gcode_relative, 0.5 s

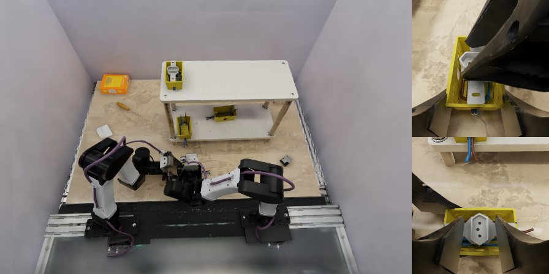R 217 -6 71, 94 0 -33, 0 -100 -1, 43. L 213 25 30, 2 -98 -19, -100 -2 2, 60. Camera -166 -26 983, 50 -6 -87, -7 -100 3

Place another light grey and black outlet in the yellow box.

T1 G91 G1 X0.9 Y-1.9 Z11.8 A0.1 B1.3 C-0.7 S44.2
T2 G91 G1 X0.0 Y0.0 Z0.0 A0.0 B0.0 C0.0 S18.7
